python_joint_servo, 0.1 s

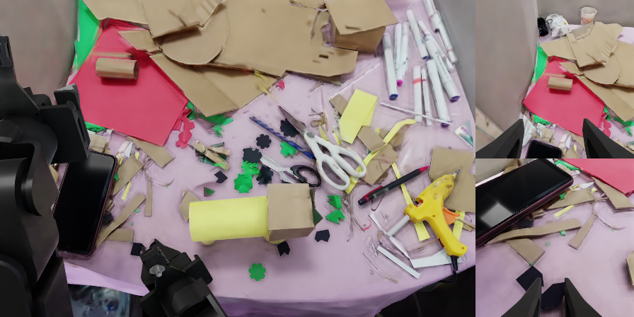R joints -8 -5 48 -84 -2 -13 29, 395 150 19, 73 52 -44, 58 -81 0, 18. L joints 27 -4 0 108 0 4 -75, 533 240 254, 86 8 -50, 10 -100 0, 49. Camera 288 38 657, 38 -3 -92, -1 -100 3
right.servo_j([-0.144, -0.085, 0.839, -1.467, -0.039, -0.228, 0.509])
right.gripper.move(0.018)
left.servo_j([0.473, -0.062, 0.007, 1.892, -0.001, 0.073, -1.314])
left.gripper.move(0.049)

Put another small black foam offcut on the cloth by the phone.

left.gripper.move(0.050)
